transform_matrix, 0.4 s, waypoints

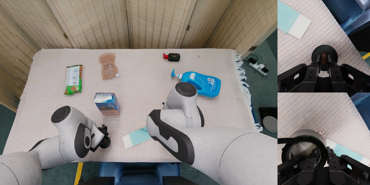R 350 -150 98, -15 8 -99, -75 64 17, 15. L 280 167 72, -16 -20 -97, -80 60 1, 12. Camera 196 -33 857, 41 2 -91, -1 -100 -2
right matrix: -0.642 -0.752 -0.149 0.350 -0.766 0.638 0.083 -0.150 0.033 0.167 -0.985 0.098; gripper: 0.015
left matrix: -0.582 -0.797 -0.161 0.280 -0.771 0.604 -0.202 0.167 0.258 0.006 -0.966 0.072; gripper: 0.012

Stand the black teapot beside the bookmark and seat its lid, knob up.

right matrix: -0.718 -0.678 -0.157 0.385 -0.695 0.713 0.098 -0.071 0.045 0.179 -0.983 0.092; gripper: 0.000
left matrix: -0.299 -0.951 -0.078 0.300 -0.924 0.309 -0.227 0.173 0.240 0.004 -0.971 0.074; gripper: 0.000
